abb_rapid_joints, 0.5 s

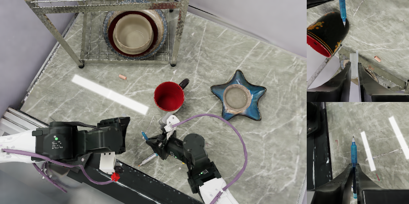R joints 46 93 28 37 -38 9, 168 28 85, 4 94 -35, 89 -19 -41, 8. L joints -58 59 43 -44 -9 93, 183 119 149, 38 -35 -85, -42 76 -50, 13. Camera 153 -3 777, 20 11 -97, 43 -90 -1
T_ROB_R: MoveAbsJ [45.8,93.1,28.5,36.8,-37.8,9.1], vmax, fine, tool0;
T_ROB_R: g_MoveTo 8.4;
T_ROB_L: MoveAbsJ [-58.4,58.8,42.6,-44.3,-8.7,92.6], vmax, fine, tool0;
T_ROB_L: g_MoveTo 13.0;

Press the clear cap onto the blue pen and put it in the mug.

T_ROB_R: MoveAbsJ [46.3,92.8,31.0,38.0,-38.8,9.7], vmax, fine, tool0;
T_ROB_R: g_MoveTo 0.0;
T_ROB_L: MoveAbsJ [-59.1,58.7,43.1,-42.2,-11.0,91.9], vmax, fine, tool0;
T_ROB_L: g_MoveTo 0.0;
